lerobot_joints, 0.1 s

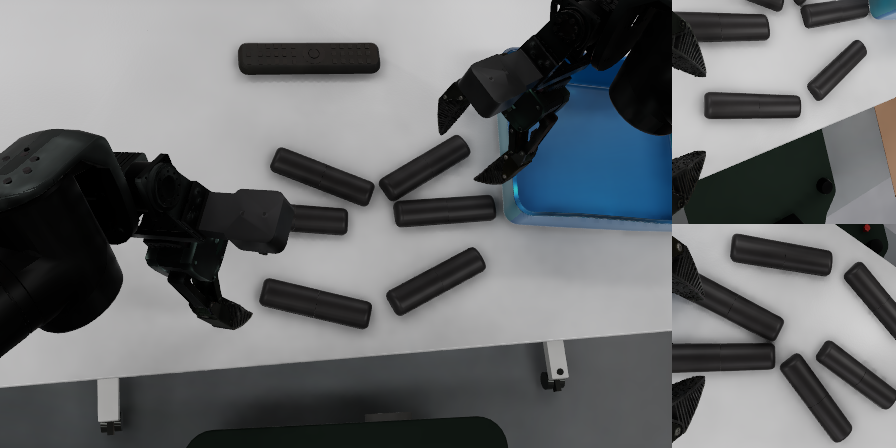R joints -76 -26 89 -64 -7 5 74, 513 -76 77, -16 26 -95, 87 50 -1, 69. L joints -59 68 -78 -111 17 16 -61, 354 185 78, -14 -48 -87, -96 27 0, 69. Camera 161 220 872, 31 -16 -94, -6 -99 14
{"right_j1.pos": -76.3, "right_j2.pos": -26.1, "right_j3.pos": 88.7, "right_j4.pos": -64.3, "right_j5.pos": -7.3, "right_j6.pos": 5.1, "right_j7.pos": 73.6, "right_grip.pos": 73, "left_j1.pos": -59.0, "left_j2.pos": 68.4, "left_j3.pos": -78.5, "left_j4.pos": -111.3, "left_j5.pos": 16.6, "left_j6.pos": 15.8, "left_j7.pos": -61.0, "left_grip.pos": 73}

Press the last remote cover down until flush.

{"done": true}
